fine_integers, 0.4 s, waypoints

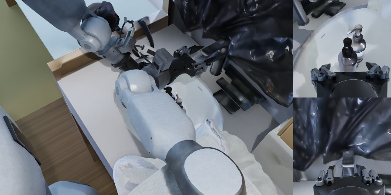R 672 50 136, 97 7 -25, 8 -100 0, 53. L 521 97 -14, 41 -54 -74, -82 -57 -4, 89. Camera 187 -329 821, 30 43 -85, 83 -56 0
67238,4951,13644,-24427,-943,-18968,5295,52075,9667,-1429,23594,-12575,9413,8947

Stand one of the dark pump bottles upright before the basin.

66923,4854,13875,-24420,-922,-18985,5410,52885,8472,-2995,23599,-12551,9441,8980
